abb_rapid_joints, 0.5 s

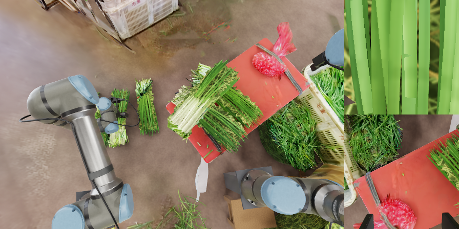R joints -101 -83 -103 -83 90 166, 406 -575 712, 0 1 -100, -4 100 1, 87. L joints -78 -165 -108 2 91 19, 503 335 41, 0 0 -100, -12 -99 0, 88. Camera 148 -20 1329, 25 -1 -97, -13 -99 -2
T_ROB_R: MoveAbsJ [-101.4,-82.5,-103.1,-82.7,90.1,166.3], vmax, fine, tool0;
T_ROB_R: g_MoveTo 87.3;
T_ROB_L: MoveAbsJ [-77.8,-165.0,-107.7,1.6,90.9,18.8], vmax, fine, tool0;
T_ROB_L: g_MoveTo 87.6;

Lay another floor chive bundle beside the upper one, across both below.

T_ROB_L: MoveAbsJ [-83.0,-164.6,-106.4,1.9,99.9,13.5], vmax, fine, tool0;
